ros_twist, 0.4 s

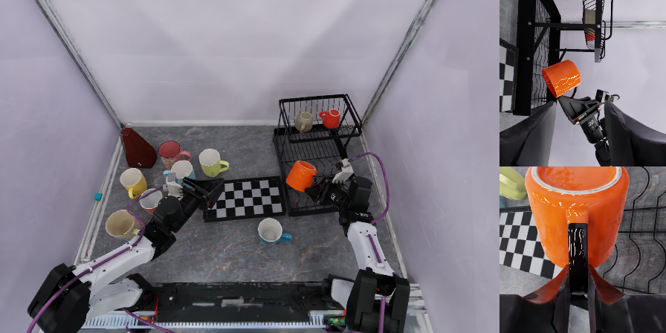R 333 -254 147, 77 51 -39, 27 -81 -53, 16. L 306 58 231, 85 -52 -10, 7 -8 99, 48. Camera -94 -40 981, 53 0 -85, 0 -100 0

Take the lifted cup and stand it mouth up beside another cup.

right_twist: {linear: {x: -0.029, y: 0.098, z: 0.049}, angular: {x: 0.17, y: 0.41, z: -0.25}}
right_gripper: {position: 0.000}
left_twist: {linear: {x: 0.002, y: 0.002, z: 0.002}, angular: {x: 0.01, y: 0.01, z: 0.00}}
left_gripper: {position: 0.048}
